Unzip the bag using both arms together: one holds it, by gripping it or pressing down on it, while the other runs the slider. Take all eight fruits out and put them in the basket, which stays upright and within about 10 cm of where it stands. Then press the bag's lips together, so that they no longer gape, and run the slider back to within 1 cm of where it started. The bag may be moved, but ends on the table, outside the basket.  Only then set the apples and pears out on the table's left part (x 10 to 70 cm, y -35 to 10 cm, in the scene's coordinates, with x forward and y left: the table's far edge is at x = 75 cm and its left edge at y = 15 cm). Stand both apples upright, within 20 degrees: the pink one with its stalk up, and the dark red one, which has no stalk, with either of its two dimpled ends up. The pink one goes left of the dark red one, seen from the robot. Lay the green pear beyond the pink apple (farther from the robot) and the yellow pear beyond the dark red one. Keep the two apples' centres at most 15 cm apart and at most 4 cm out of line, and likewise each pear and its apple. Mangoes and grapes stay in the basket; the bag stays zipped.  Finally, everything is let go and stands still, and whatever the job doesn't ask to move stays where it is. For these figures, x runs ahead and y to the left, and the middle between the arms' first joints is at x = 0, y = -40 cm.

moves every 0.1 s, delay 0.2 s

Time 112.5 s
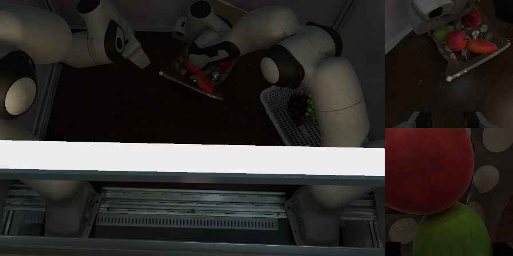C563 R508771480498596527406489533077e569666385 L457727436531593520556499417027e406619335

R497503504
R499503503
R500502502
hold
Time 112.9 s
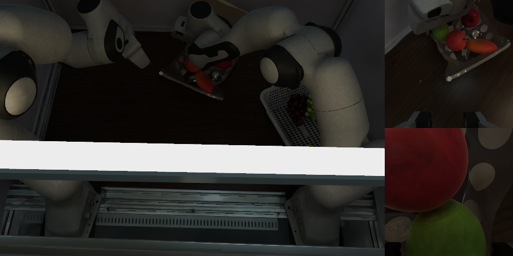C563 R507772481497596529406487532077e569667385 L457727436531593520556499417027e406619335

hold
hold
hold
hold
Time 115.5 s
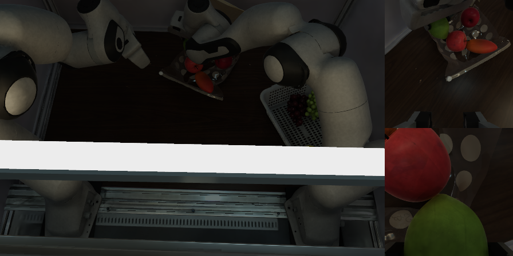C563 R503757477496596529405487530064e571657380 L457727436531593520556499417027e406619335

R546448427490502502500
R567470427489502502500
R580485428489501502500
R585495429490500502500
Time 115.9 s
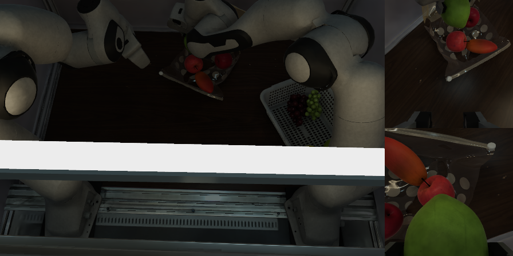C563 R509739461496597522406489531064e579640368 L457727436531593520556499417027e406619335

R584497430491500502500
R583497432492500503500
R582496434493500503500
R582495438494500503500
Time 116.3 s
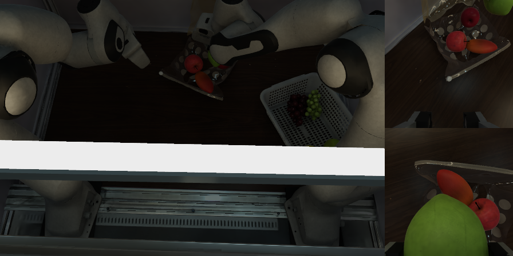C563 R532739444496599510406493532064e589628355 L457727436531593520556499417027e406619335

R583495441494500503500
R584495443495500503500
R585495444494500502500
R582505445494501502500
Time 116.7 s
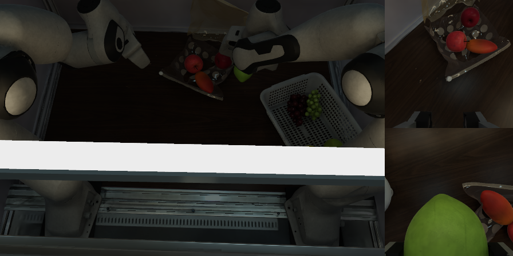C563 R555739428494600502405493531064e596622339 L457727436531593520556499417027e406619335

R578515446493501502500
R558537455495501502500
R541556464496501502500
R522560476498501502500
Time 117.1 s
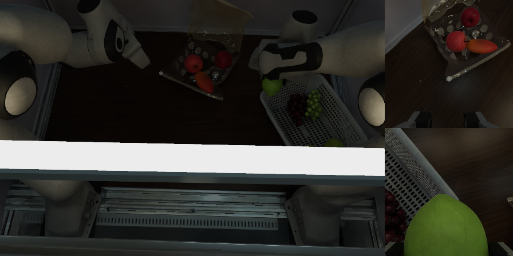C563 R578743414493600494405496531064e600619330 L457727436531593520556499417027e406619335

R511559484
R505549492
R502540497
R501530499
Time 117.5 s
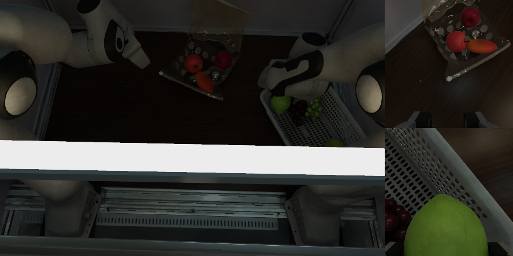C563 R583758408493599492405496530064e600620336 L457727436531593520556499417027e406619335

R500524500
R499516501
R499510501
R500500500500500500500
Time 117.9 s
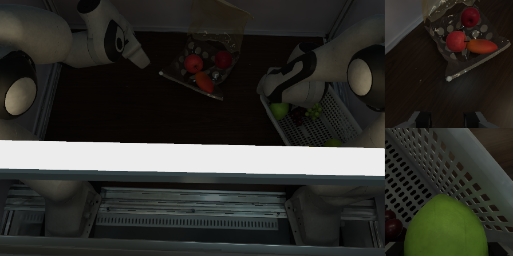C563 R583764407493599492405496530064e599622344 L457727436531593520556499417027e406619335

hold
hold
hold
hold
hold
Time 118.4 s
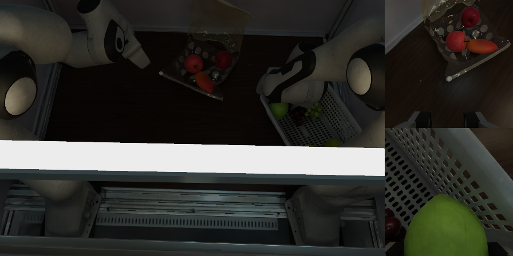C563 R583764408493599491404496529064e599622344 L457727436531593520556499417027e406619335

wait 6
R500500499500500500514
R500500500500500500511
R501500500500500500506
R500500500
hold
hold
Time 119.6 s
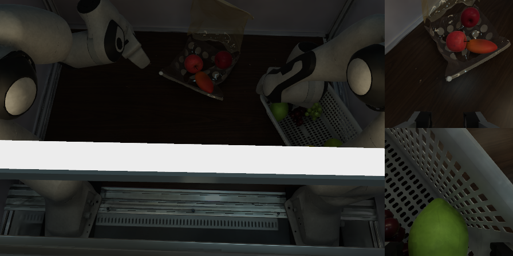C563 R583764408493599491404496529073e599622344 L457727436531593520556499417027e406619335

hold
hold
hold
hold
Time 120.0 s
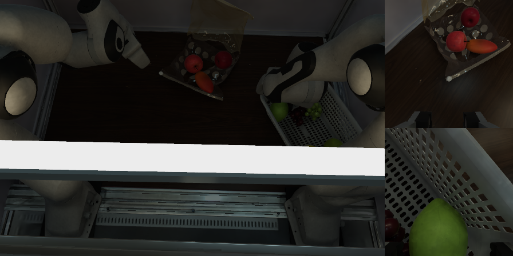C563 R583764408493599491404496529073e599622344 L457727436531593520556499417027e406619335

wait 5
R500485501500500500496
R500469502
R494447508503504499500
R488430514508508497500
R468435524509517495500
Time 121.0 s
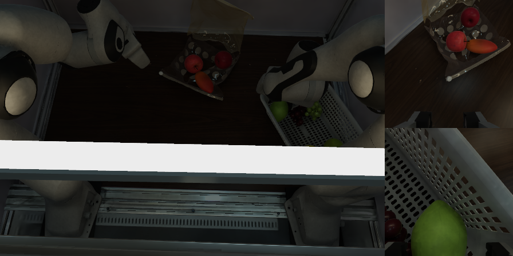C563 R582760408493599490405496529068e599621339 L457727436531593520556499417027e406619335

R450447529509523494500
R433469534506528494500
R425487539504530495500
R422499544501531497500
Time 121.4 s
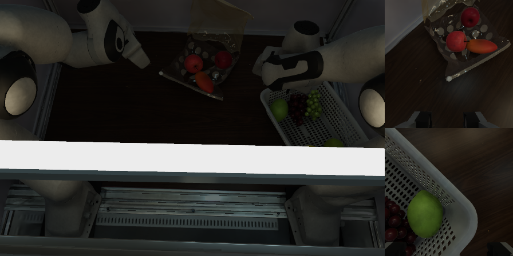C563 R572742416498600501412498547068e599619330 L457727436531593520556499417027e406619335

R420506548498531499500
R420510549501531497500
R420510549505531493500
R419510546511531487500
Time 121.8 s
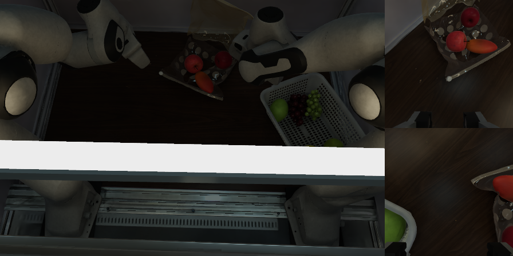C563 R550739427503600504430499571068e594622340 L457727436531593520556499417027e406619335

R417509543515531482500
R427514547518531478500
R436521553520530476500
R462535560518525476500
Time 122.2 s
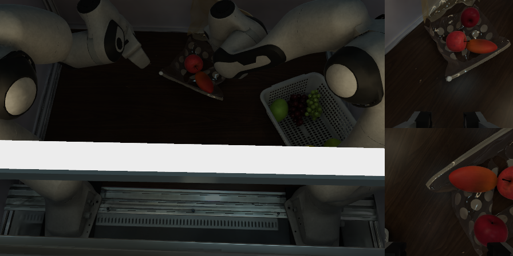C563 R529740437524596514453499588068e585630355 L457727436531593520556499417027e406619335

R482547565516520477500
R496546558511515482500
R500540549508511486500
R497524533505507492500
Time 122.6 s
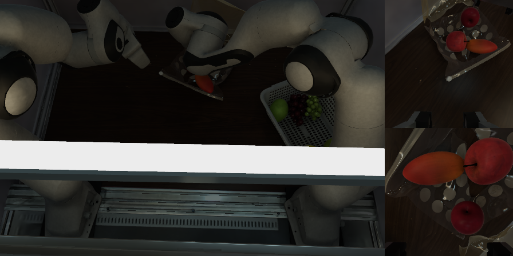C563 R523749451551584521472493596068e571643368 L457727436531593520556499417027e406619335

R492511520503504497500
R489502511502502499500
R490498506
R491498504
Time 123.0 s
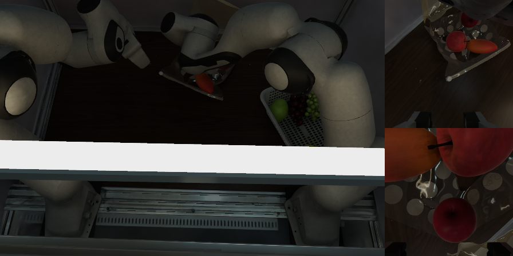C563 R524756458558579520476493597068e566653374 L457727436531593520556499417027e406619335

R493500504
R494502503
R496503502
R498503501
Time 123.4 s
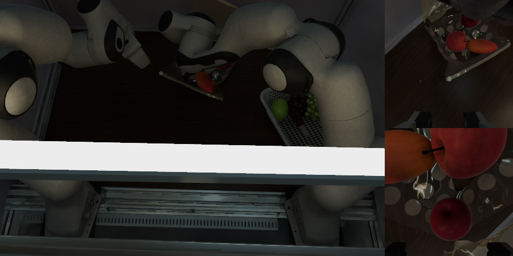C563 R523755459558579521476492597068e565654374 L457727436531593520556499417027e406619335

hold
hold
hold
hold
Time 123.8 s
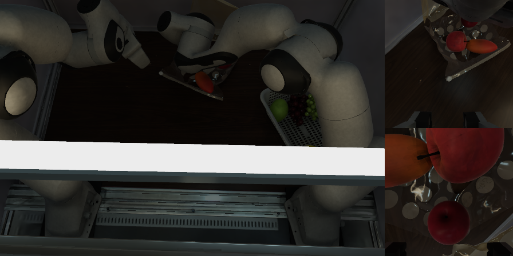C563 R522756460558579521477491597068e564655375 L457727436531593520556499417027e406619335

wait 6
R510509503501500499510
R519520508501499498510
R524528509501499498505
R525533511
R523534510
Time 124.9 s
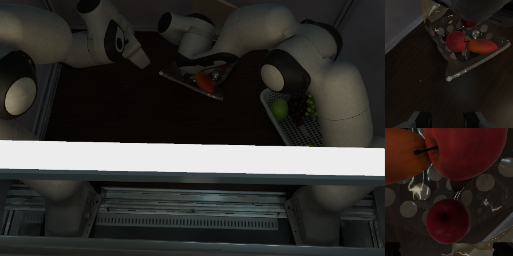C563 R525758461560577522476491597078e565656376 L457727436531593520556499417027e406619335

R521532510
R519529509
R518526508
R512519506
